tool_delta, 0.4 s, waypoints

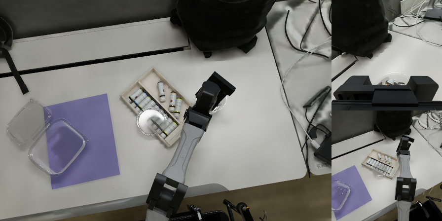R 171 1039 369, 42 57 70, 78 16 -60, 36. Camera 1089, 0 96 28, 100 0 0

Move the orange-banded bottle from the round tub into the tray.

R495502506499500499501
